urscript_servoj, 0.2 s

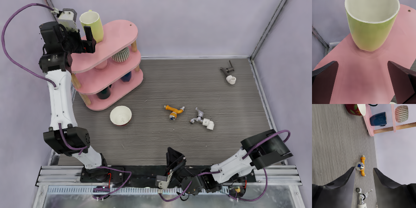R joints 109 83 20 42 63 -53, 65 -4 133, 69 70 -17, 34 -11 94, 32. L joints 13 91 111 -36 19 6, 453 348 431, 95 -13 -27, -14 -99 0, 86. Camera -198 32 991, 52 2 -86, 0 -100 -2
servoj([1.9050, 1.4485, 0.3482, 0.7332, 1.0920, -0.9300]) # right
rq_move(162) # right
servoj([0.2188, 1.5872, 1.9337, -0.6312, 0.3374, 0.0967]) # left
rq_move(1) # left

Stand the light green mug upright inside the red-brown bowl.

rq_move(161) # right
servoj([0.1981, 1.6238, 2.0022, -0.6155, 0.3516, 0.0735]) # left
rq_move(0) # left
